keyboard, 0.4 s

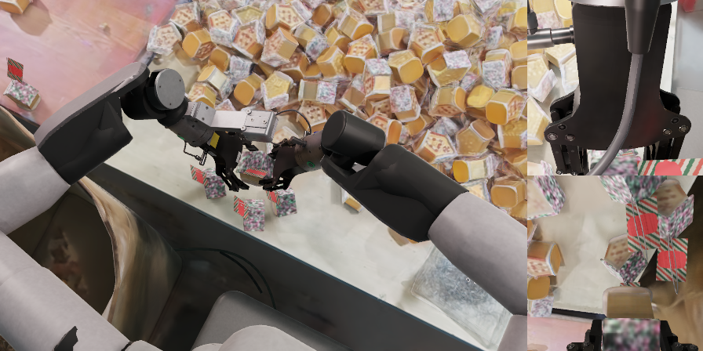R 10 901 314, -48 87 13, -25 1 -97, 45. L -31 909 323, 51 85 -14, -26 -1 -97, 69. Camera 1101, 0 95 32, 100 0 0

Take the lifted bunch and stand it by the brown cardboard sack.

R> a1 x45 L> r1
